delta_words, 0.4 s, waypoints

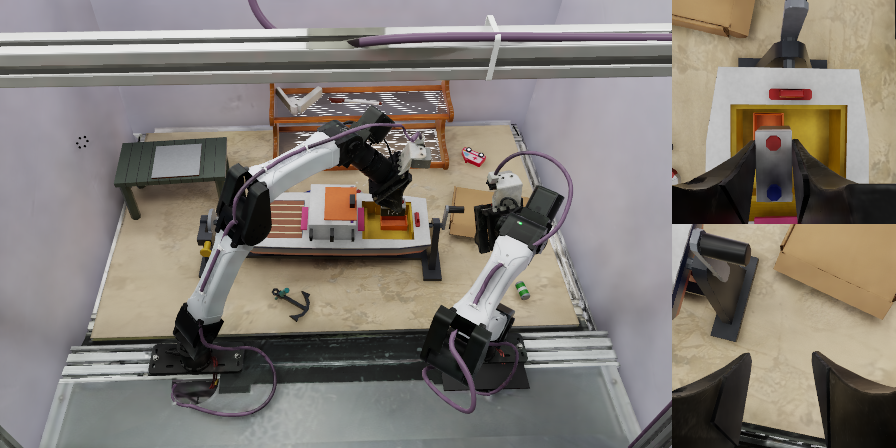R 334 995 838, -20 59 78, 97 -1 25, 53. L 143 990 933, 72 70 -3, 0 -5 -100, 28. Camera 1172, 0 75 66, 100 0 0

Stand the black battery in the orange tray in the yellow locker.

R right 41 down 26 near 16 tipnear 9 ccw 3 tipright 2 close 1 L right 6 down 3 away 6 tipaway 2 cw 1 close 28
